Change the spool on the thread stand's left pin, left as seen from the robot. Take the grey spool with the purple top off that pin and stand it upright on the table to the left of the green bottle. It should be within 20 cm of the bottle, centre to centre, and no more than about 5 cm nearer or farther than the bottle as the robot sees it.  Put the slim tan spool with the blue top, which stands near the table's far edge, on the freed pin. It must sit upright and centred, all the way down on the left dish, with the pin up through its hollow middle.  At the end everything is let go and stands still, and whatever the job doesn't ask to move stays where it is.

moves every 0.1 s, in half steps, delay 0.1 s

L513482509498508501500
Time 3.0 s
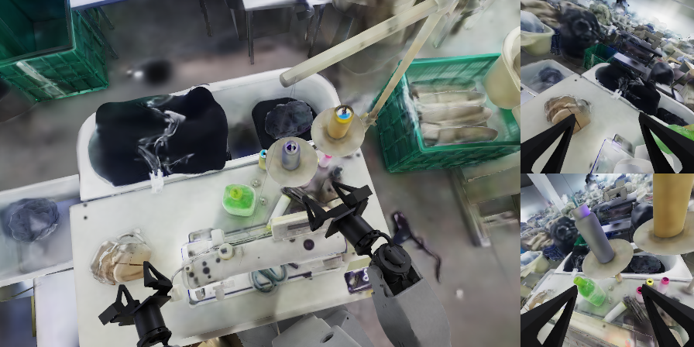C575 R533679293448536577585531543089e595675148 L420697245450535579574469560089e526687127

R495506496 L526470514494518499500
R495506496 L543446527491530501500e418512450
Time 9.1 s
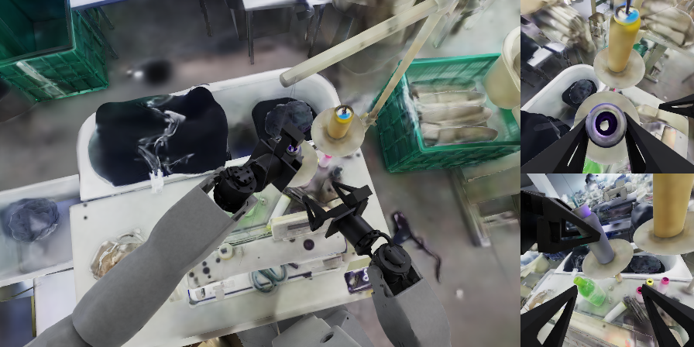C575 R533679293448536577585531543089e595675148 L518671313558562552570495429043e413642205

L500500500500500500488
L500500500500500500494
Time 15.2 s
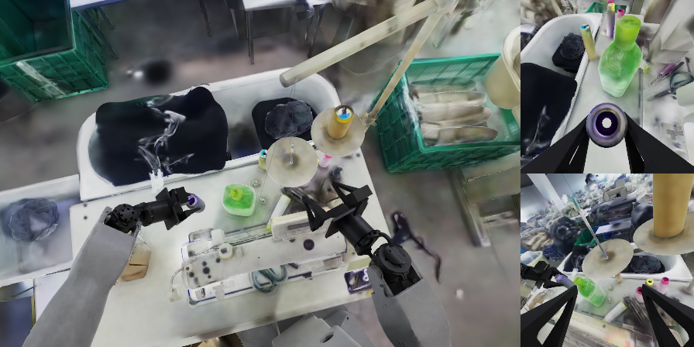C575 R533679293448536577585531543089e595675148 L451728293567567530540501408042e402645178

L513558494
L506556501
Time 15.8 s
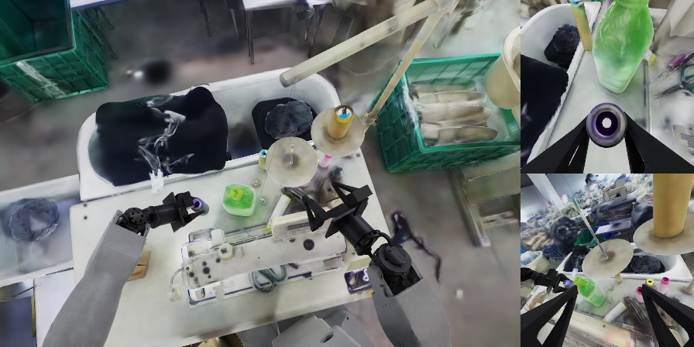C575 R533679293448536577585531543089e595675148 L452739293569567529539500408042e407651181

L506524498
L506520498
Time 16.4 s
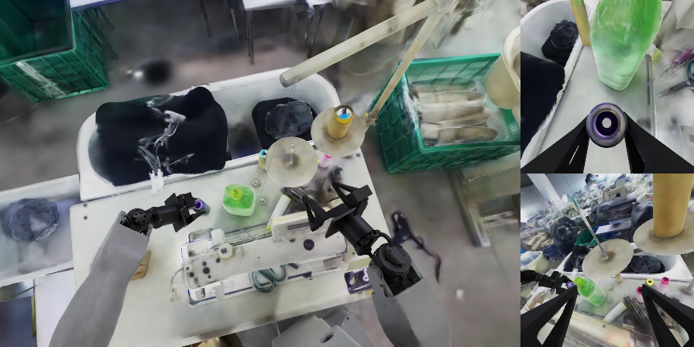C575 R533679293448536577585531543089e595675148 L452744293569567529539500408042e409653183

L505510497e511514498
L506506498e508512497
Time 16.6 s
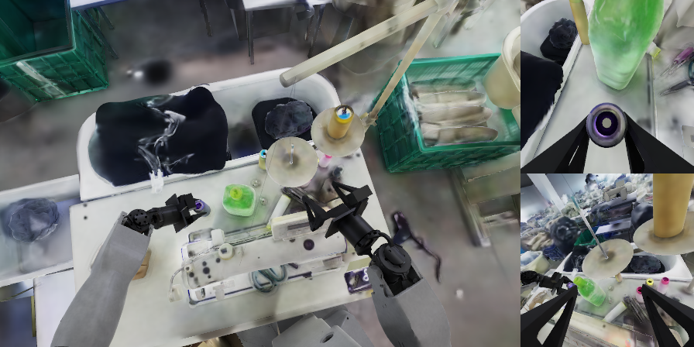C575 R533679293448536577585531543089e595675148 L452745293568567529539501408042e409654183

L507506496
L507506496
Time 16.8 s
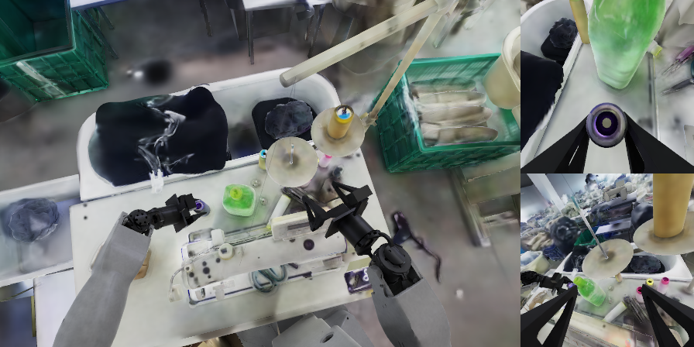C575 R533679293448536577585531543089e595675148 L452745293568567530539501408042e410654182

L506504498
L504502500
hold
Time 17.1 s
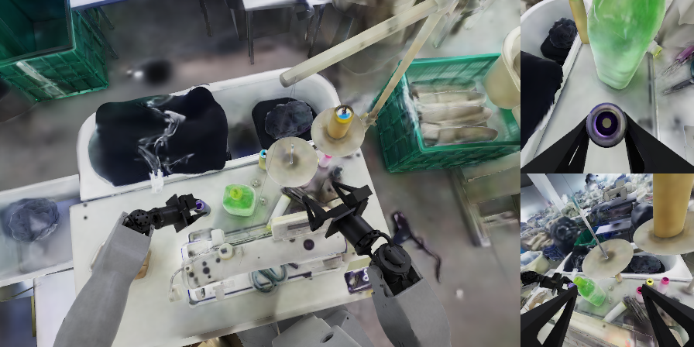C575 R533679293448536577585531543089e595675148 L453745293568567530539501408042e410655182

hold
hold
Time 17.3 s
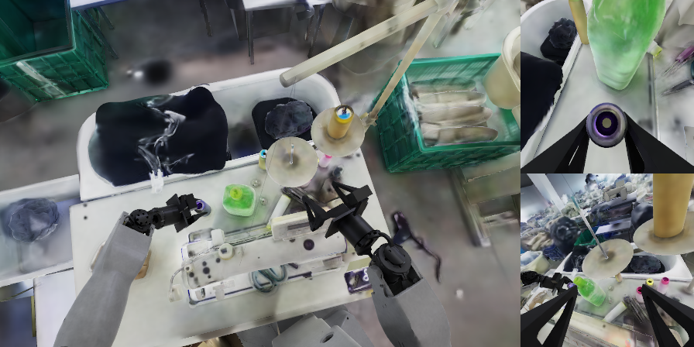C575 R533679293448536577585531543089e595675148 L453746293568567530539501408042e410655182

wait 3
L500502500
L500506500
L500508500
L502510499
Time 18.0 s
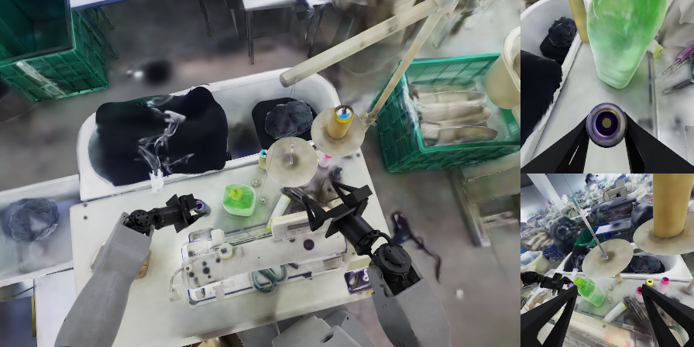C575 R533679293448536577585531543089e595675148 L452746293568567530540501408042e410655183

L500500500
L500500500
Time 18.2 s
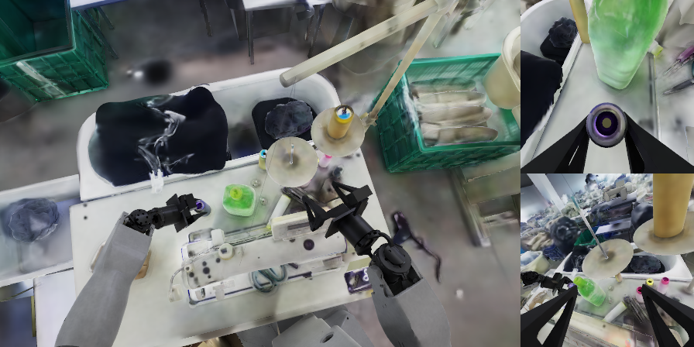C575 R533679293448536577585531543089e595675148 L453746293569566530540501408042e410655183

hold
hold
L500500500500500500532
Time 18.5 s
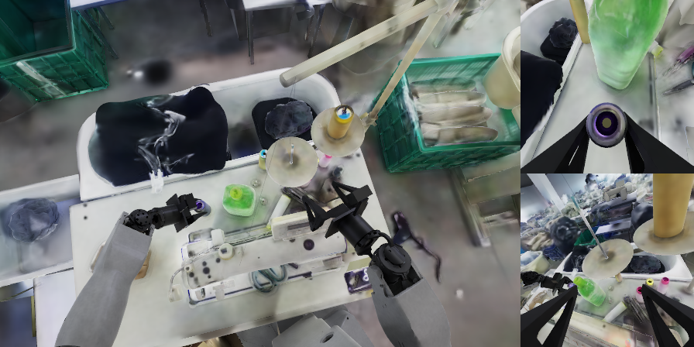C575 R533679293448536577585531543089e595675148 L453746293569566530540501408042e410655183

L500502500500500500532
L500502500500500500522
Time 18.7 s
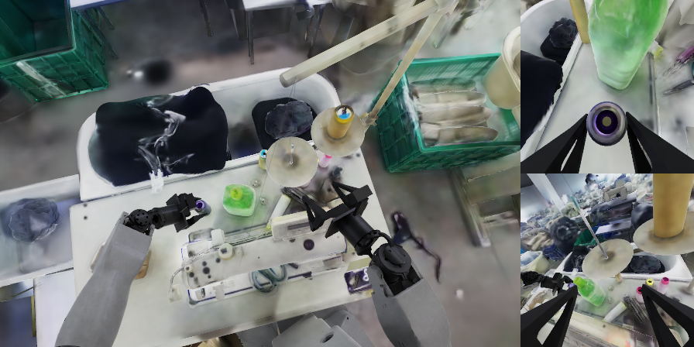C575 R533679293448536577585531543089e595675148 L453746293569566530540501408069e410655183

L502500499500500500505
hold
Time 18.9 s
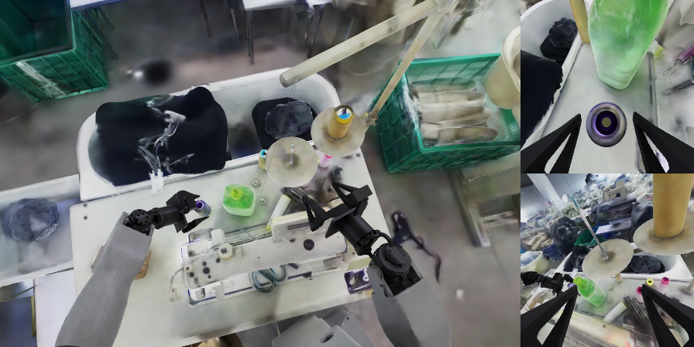C575 R533679293448536577585531543089e595675148 L453746293569566530540500408072e410655183

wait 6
L493476497
L487452494
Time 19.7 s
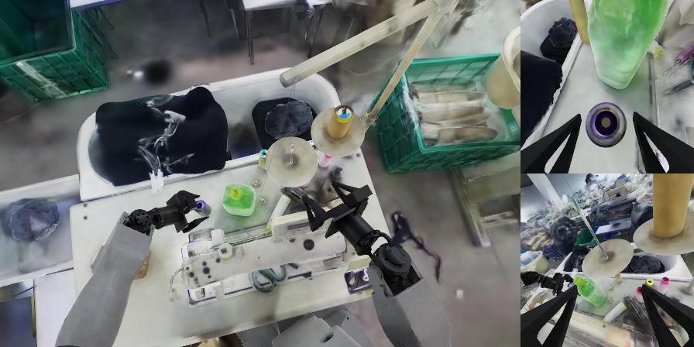C575 R533679293448536577585531543089e595675148 L454745293569566529539500408072e410655182

L474420493
L459396495
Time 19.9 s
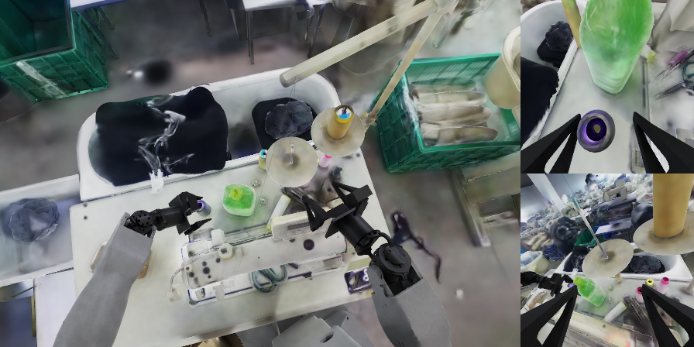C575 R533679293448536577585531543089e595675148 L454740290570566528538499407072e407652179

L474390526
L503400553
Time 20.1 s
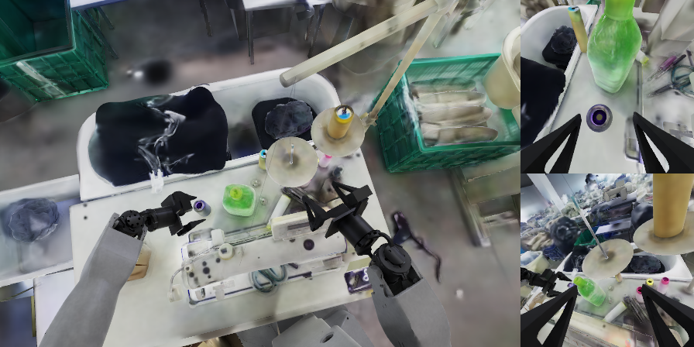C575 R533679293448536577585531543089e595675148 L449729291569567529539499408072e403648178

L537436564e513500539
L559462566e528516551
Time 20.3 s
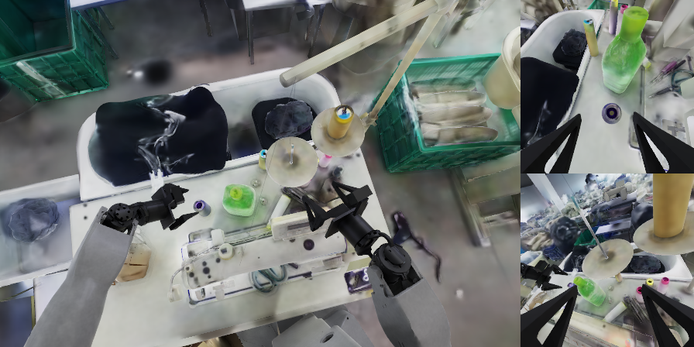C575 R533679293448536577585531543089e595675148 L451721298568567530540500409072e403646180

L562486563
L537504528
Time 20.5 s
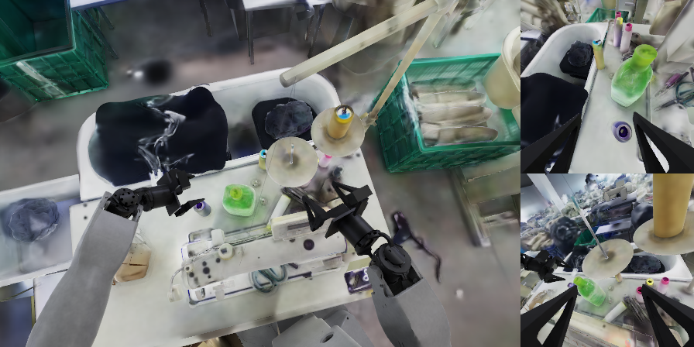C575 R533679293448536577585531543089e595675148 L457719305569566531540501408072e406648185

L532496534
L530490547
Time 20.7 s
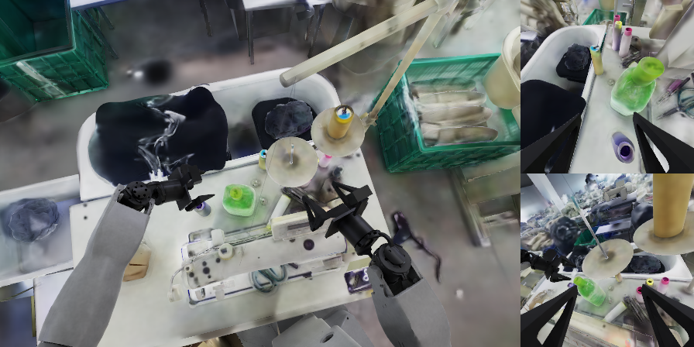C575 R533679293448536577585531543089e595675148 L461719306569566529539500408072e408649189

L539486561
L536482546
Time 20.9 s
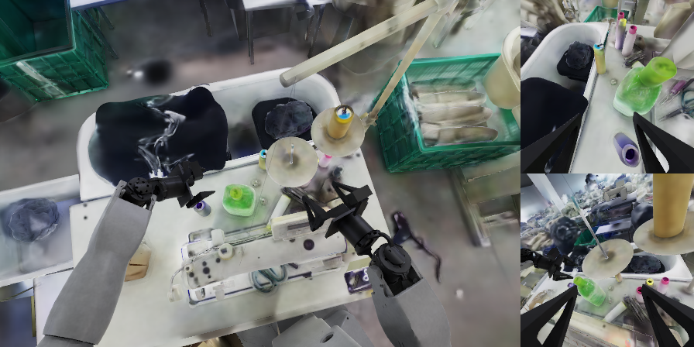C575 R533679293448536577585531543089e595675148 L463720311568567530540499408072e410649193

L541484545
L540490551
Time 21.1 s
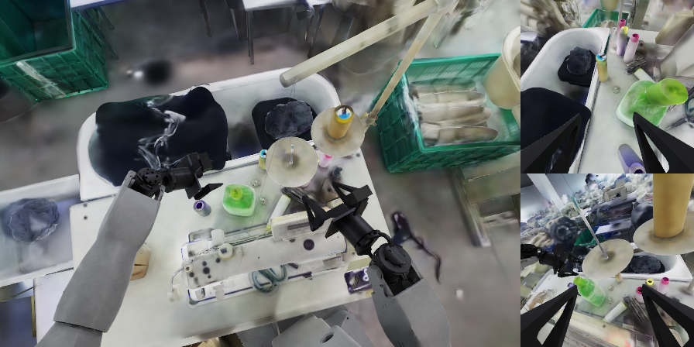C575 R533679293448536577585531543089e595675148 L469718315570566529538500408072e413650197

L539490561
L530488543
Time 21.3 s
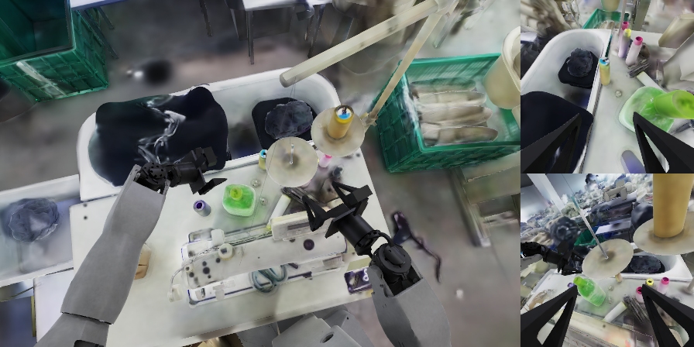C575 R533679293448536577585531543089e595675148 L470719320568567529540499408072e416650201

L543490541e535510537
L548498545e545514540
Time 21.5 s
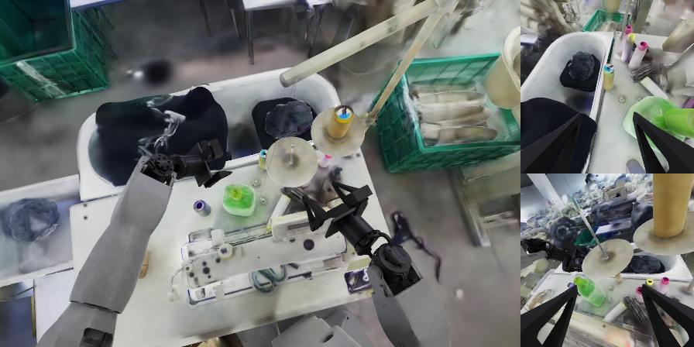C575 R533679293448536577585531543089e595675148 L476716324569566529538500408072e419650205

L552504552
L543506530
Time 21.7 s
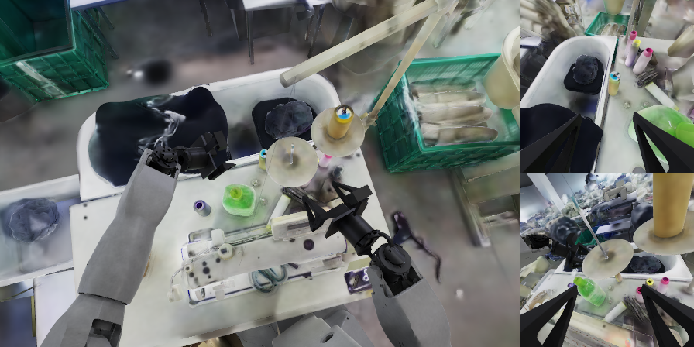C575 R533679293448536577585531543089e595675148 L478716329568566531540501408072e423651209

L551518517
L553526516
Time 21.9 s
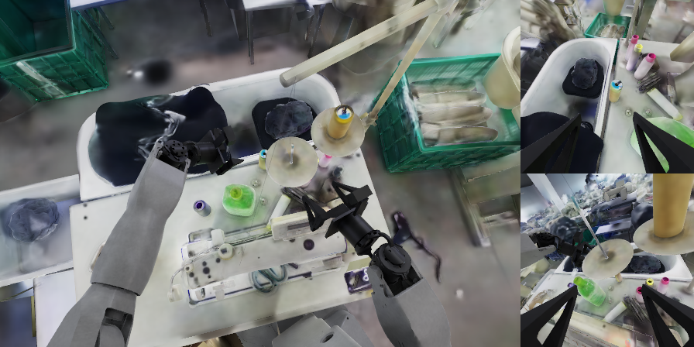C575 R533679293448536577585531543089e595675148 L485716331570565529538500408072e427652212

L545536514501502502500
L541530509
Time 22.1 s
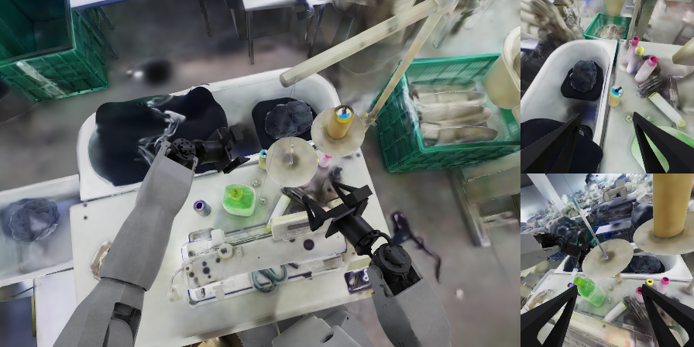C575 R533679293448536577585531543089e595675148 L487720332569566529539500408072e430653214

L537520509
L529514508
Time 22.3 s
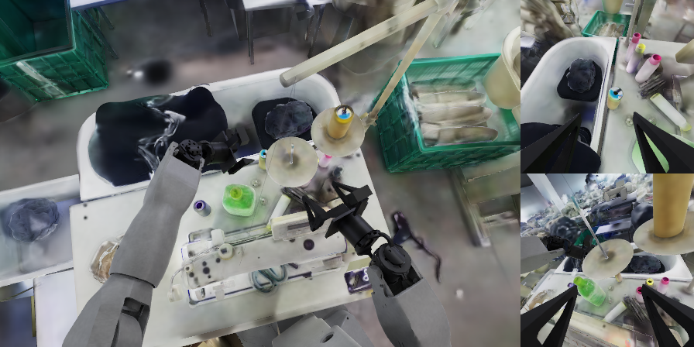C575 R533679293448536577585531543089e595675148 L491722333569566529538500408072e432654215

L522514505
L516516502
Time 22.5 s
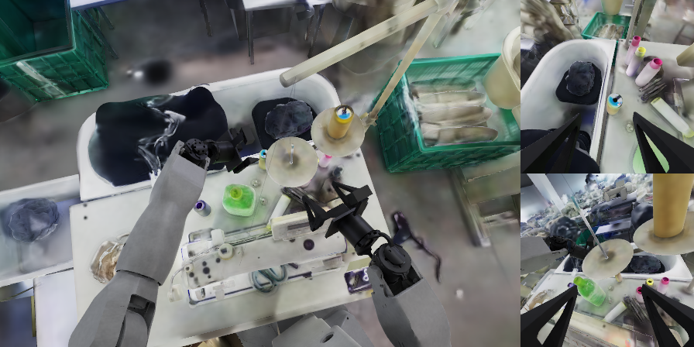C575 R533679293448536577585531543089e595675148 L494723334569566529538500408072e434655216

L513514501
L511512502
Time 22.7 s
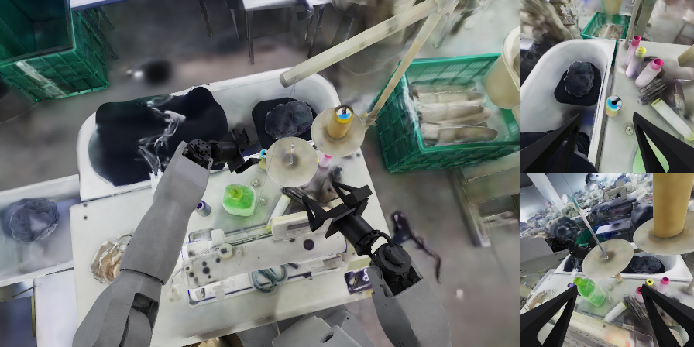C575 R533679293448536577585531543089e595675148 L495725334569566529538500408072e435656217

L514510503
L514510503
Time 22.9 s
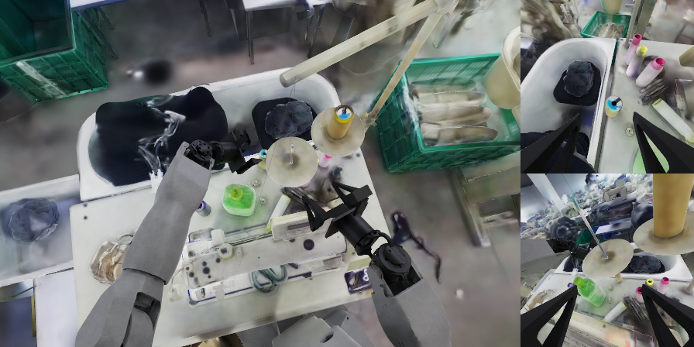C575 R533679293448536577585531543089e595675148 L496726334569566529538500408072e436656217

L513510501
L507508500
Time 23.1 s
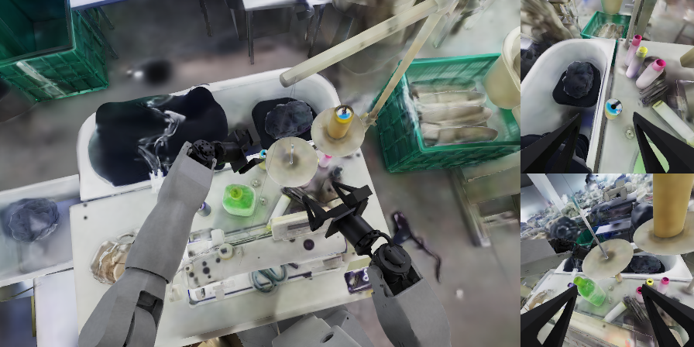C575 R533679293448536577585531543089e595675148 L497726334569566529538500408072e437656217

hold
hold
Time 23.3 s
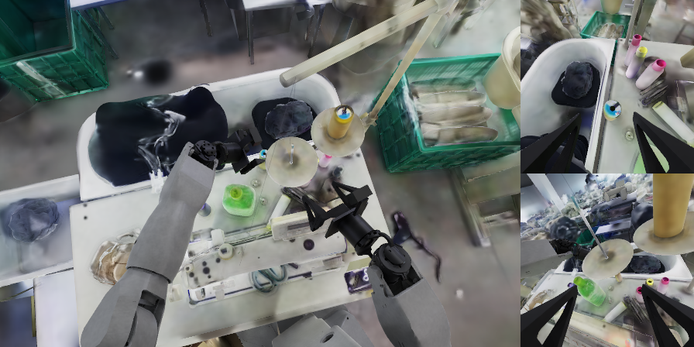C575 R533679293448536577585531543089e595675148 L498727334569566529538500408072e437657217

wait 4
L510518501500500500494
L521538503500500500494
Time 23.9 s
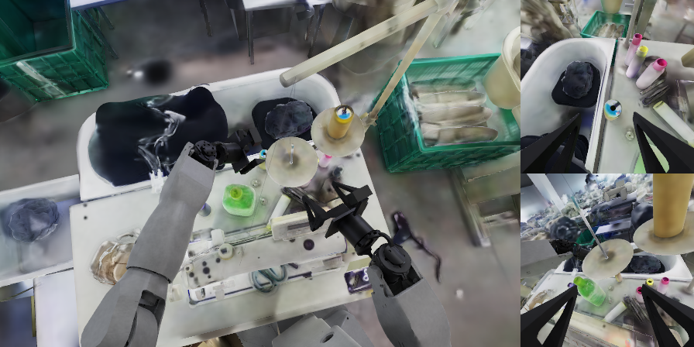C575 R533679293448536577585531543089e595675148 L497728334569566529538501408071e438657218

L528554499497500499490
L529552493497500499494
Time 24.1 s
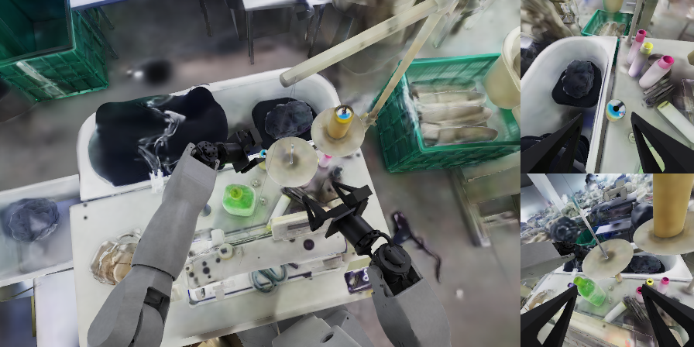C575 R533679293448536577585531543089e595675148 L499733335569567529539501408064e442658219

L523542495
L512524500
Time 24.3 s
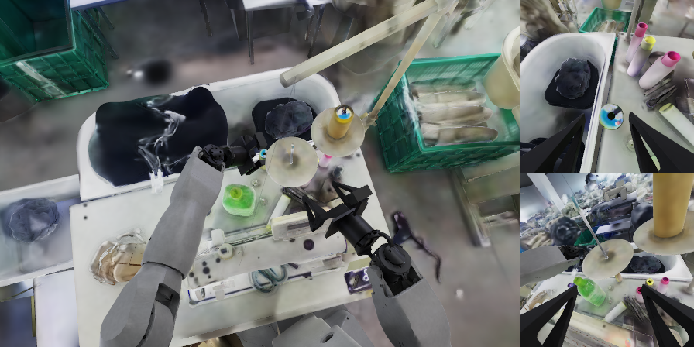C575 R533679293448536577585531543089e595675148 L503737334569566529538500408061e445660220

L503520501500500500494
L500518500500500500494
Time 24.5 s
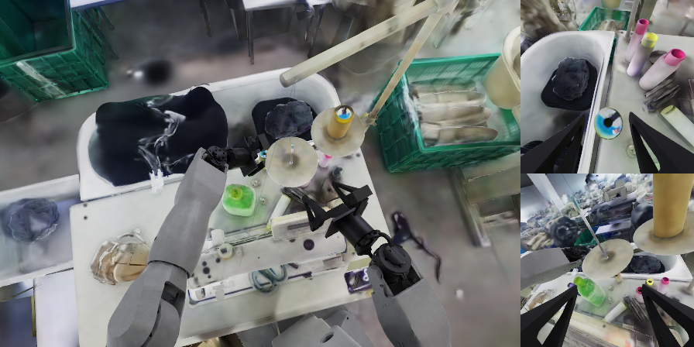C575 R533679293448536577585531543089e595675148 L503739334569566529538500408059e447660220

L498522497500500500495
L501520494
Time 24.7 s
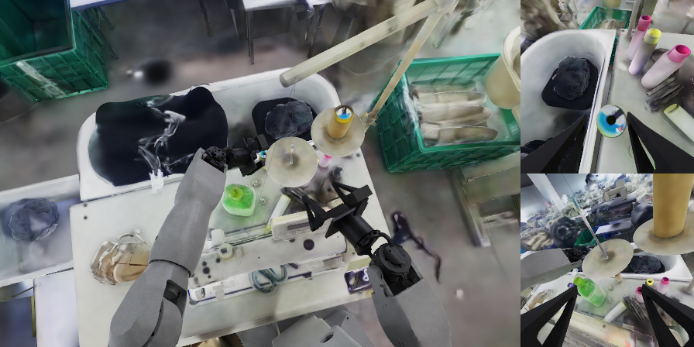C575 R533679293448536577585531543089e595675148 L502741334569566529539501408055e448661220

L505518497
L503516498
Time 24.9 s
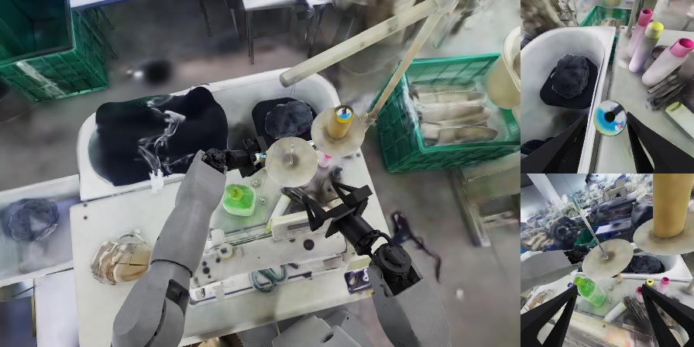C575 R533679293448536577585531543089e595675148 L502743334569566529538501408054e449661220

L503514498
L502512496
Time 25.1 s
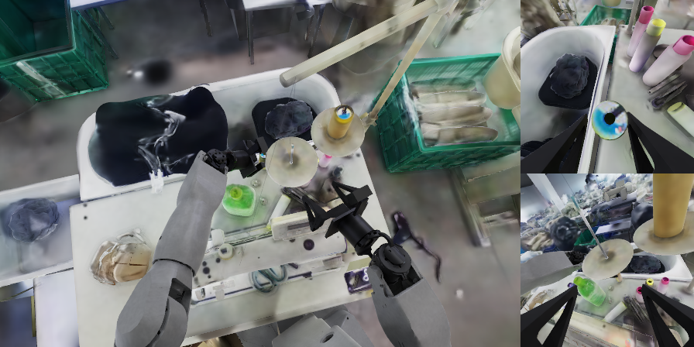C575 R533679293448536577585531543089e595675148 L502744334569566529538501408054e450661221

L501508497500500500494
L502504499500500500494
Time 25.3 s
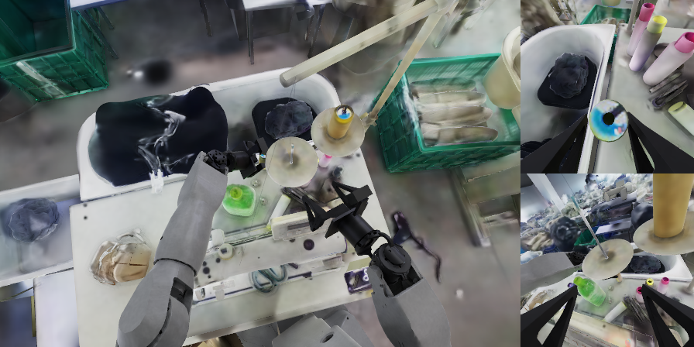C575 R533679293448536577585531543089e595675148 L503745334569566529538501408052e450662221

L500502500500500500488
L502500499499500498488
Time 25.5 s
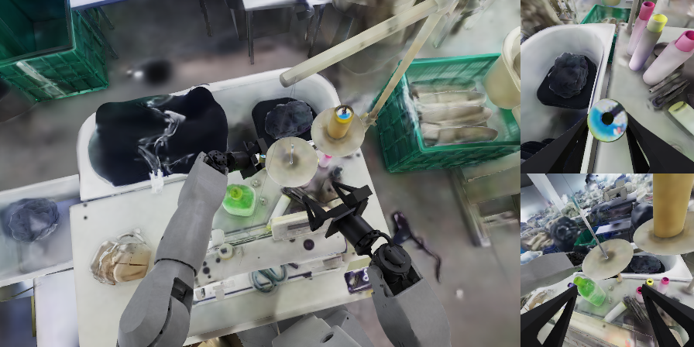C575 R533679293448536577585531543089e595675148 L503745334569566529538501408044e450662221

L502500499500500500488
L500498500500500500488
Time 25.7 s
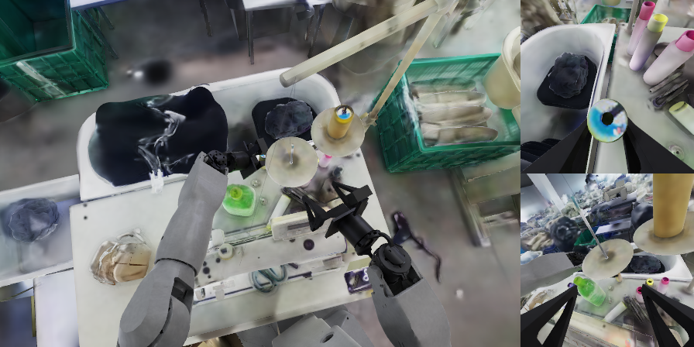C575 R533679293448536577585531543089e595675148 L503745334569566529538501408035e451662221

L499500498498500501488
L499500498500500500494
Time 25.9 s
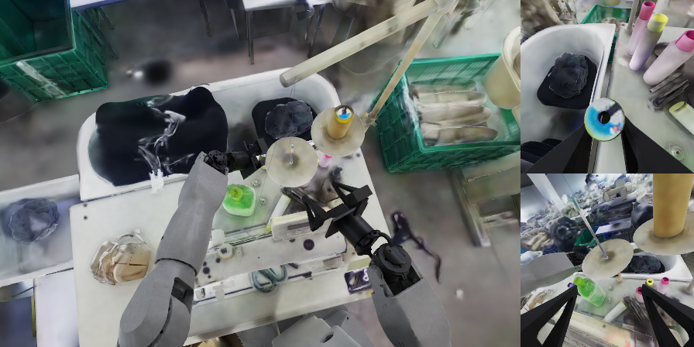C575 R533679293448536577585531543089e595675148 L503745334569566529538501408034e451662221

L500498500500500500494
L500500500500500500494
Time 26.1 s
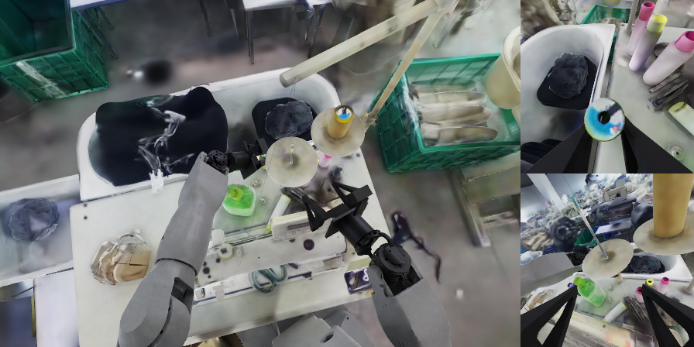C575 R533679293448536577585531543089e595675148 L503745334569566529538501408034e451662221

L501500502500500500504
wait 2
L492474503
L487446506
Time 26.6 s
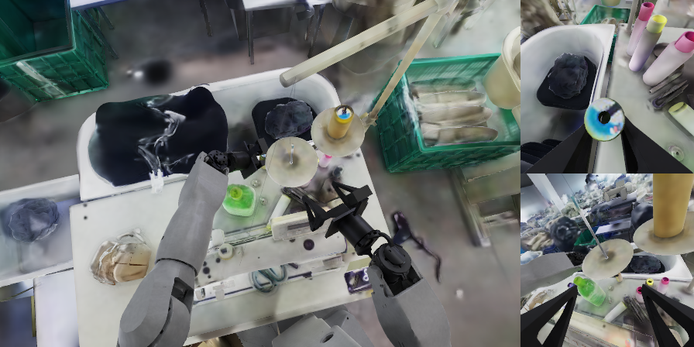C575 R533679293448536577585531543089e595675148 L504744333569566529538500408034e449662220

L478412507
L459388514
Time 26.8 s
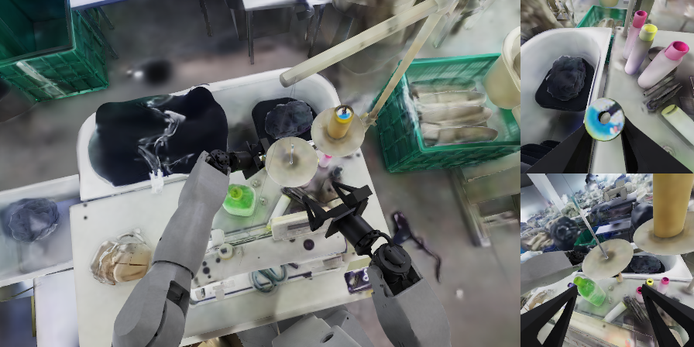C575 R533679293448536577585531543089e595675148 L504739332569567528537500407034e445660219

L454374510502496499500
L459374503502494499500
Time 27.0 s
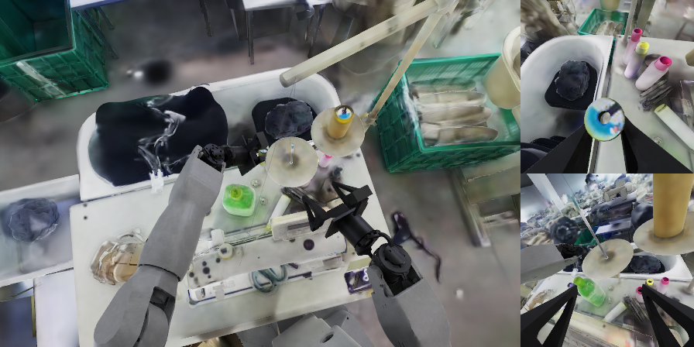C575 R533679293448536577585531543089e595675148 L500726334569567529539500408034e438657217

L475378495502492499500e442480469
L485380495502490499500e453486468
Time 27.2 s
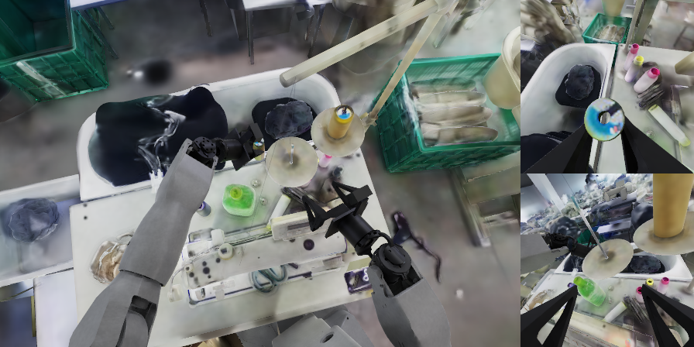C575 R533679293448536577585531543089e595675148 L497713334568566531541500409034e431654215

L493382497501488497500
L501388494499486498500
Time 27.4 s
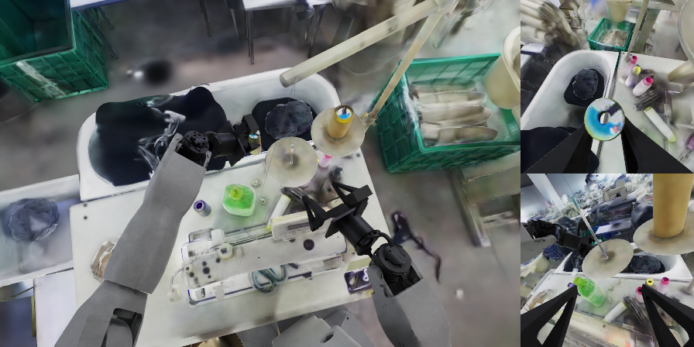C575 R533679293448536577585531543089e595675148 L495701334567566534546500411034e427653212

L503384498501486497500
L503376501502486496500
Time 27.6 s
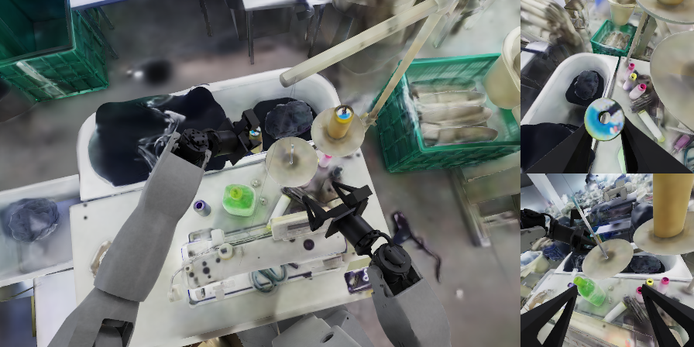C575 R533679293448536577585531543089e595675148 L497692332566566536550498413034e424651210

L499370506503486498500
L498374501502486499500
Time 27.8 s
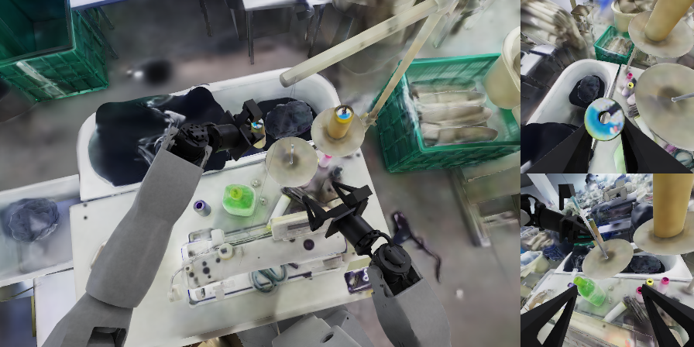C575 R533679293448536577585531543089e595675148 L498678333565565540554498416034e422649210

L500380500501486497500e492488503
L503380501502486496500e495488508
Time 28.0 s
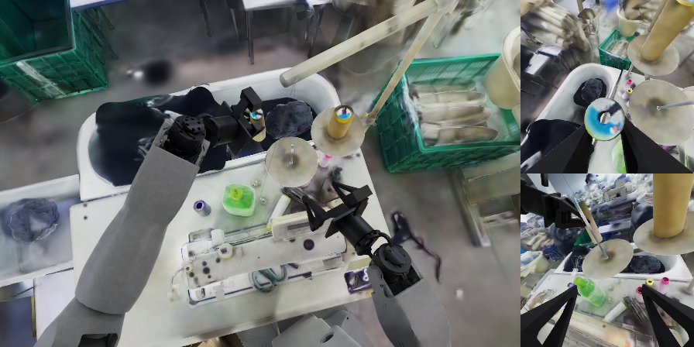C575 R533679293448536577585531543089e595675148 L497666333563564544559497419034e421648210

L506382498502486496500
L512382492501488497500
